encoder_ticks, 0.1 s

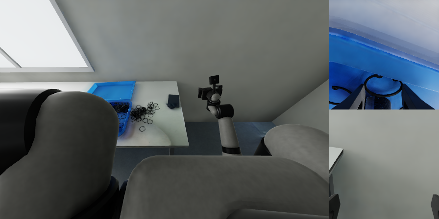R joints 13 12 0 -141 -2 41 -2, 592 -210 149, 99 -1 -11, 1 -99 16, 89. L joints -34 105 -53 -128 -51 -25 -40, 356 371 19, 19 11 -98, -49 87 0, 35. Torso joints 478. Base. Camera 64 59 478, 71 1 -71, 0 -100 -1
2201,2183,2053,446,2024,2515,2028,89,1656,3238,1444,597,1469,1759,1595,35,478,0,0,2048

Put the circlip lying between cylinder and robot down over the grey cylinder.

2201,2183,2053,446,2024,2515,2028,89,1598,3283,1445,561,1569,1759,1541,32,478,0,0,2048
